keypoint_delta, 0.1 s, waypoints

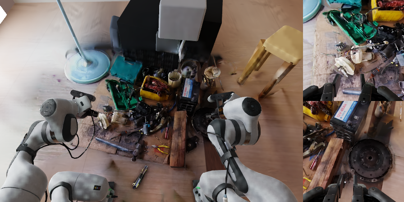R 327 850 442, -5 92 39, 99 -2 17, 22. L -334 870 477, 16 89 44, 95 -2 -31, 41. Camera 1187, 0 84 54, 100 1 0

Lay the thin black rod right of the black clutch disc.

R449539507495504479485506485 L521552528530497467535504498
